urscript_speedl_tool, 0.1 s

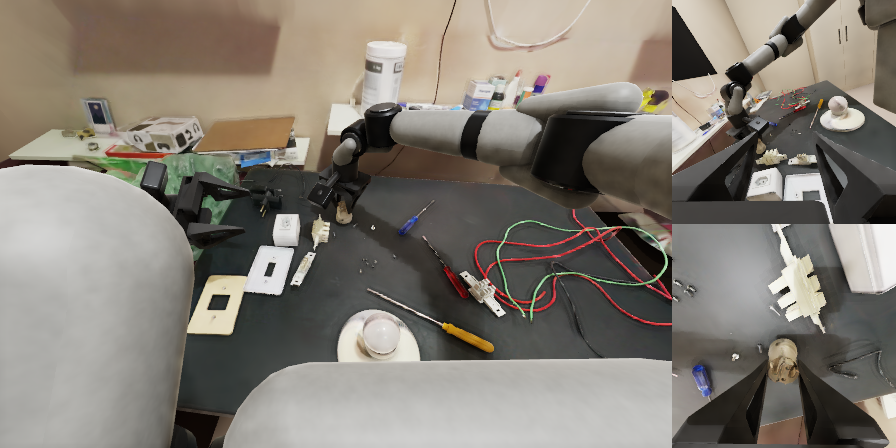R 21 439 492, 0 100 -1, -82 1 57, 35. L -159 306 331, 100 0 1, 1 34 -94, 67. Base. Camera 487, 0 71 70, 100 0 0

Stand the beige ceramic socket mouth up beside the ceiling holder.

speedl(in_tool([0.038, -0.025, -0.147, -0.19, 0.12, -0.05]), a=5) # right
rq_move(174) # right
speedl(in_tool([0.000, 0.000, 0.000, 0.00, 0.00, 0.00]), a=5) # left
rq_move(65) # left
set_base([0.000, 0.000, 0.00])
